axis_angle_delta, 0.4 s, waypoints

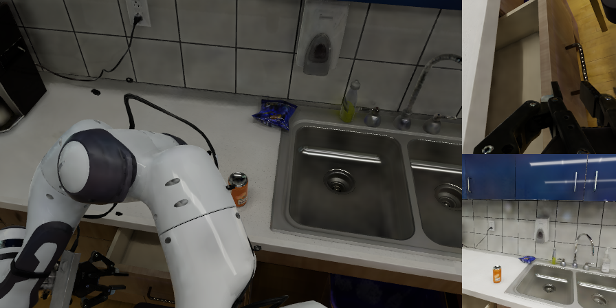R 246 350 186, 34 -74 -58, -85 1 -52, 26. Camera -115 8 1115, 67 11 -74, 16 -99 0

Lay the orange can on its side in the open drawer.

position: 11.9 -5.4 11.4; rotation: -0.07 1.00 -0.02 13.9; gripper: 8.5
